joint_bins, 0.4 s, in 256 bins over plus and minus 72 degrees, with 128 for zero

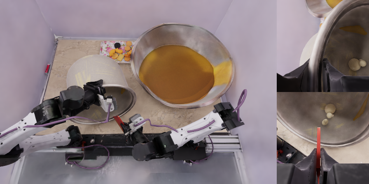R joints 110 75 47 1 69 34, 37 46 222, 78 61 -18, 59 -80 -15, 6. L joints -63 39 57 -39 -21 57, 186 136 324, 70 -62 -35, -53 -12 -84, 19. Camera -172 10 965, 45 -4 -89, -1 -100 4

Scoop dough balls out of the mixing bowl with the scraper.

114 139 132 125 114 137 0 128 128 128 128 128 128 0
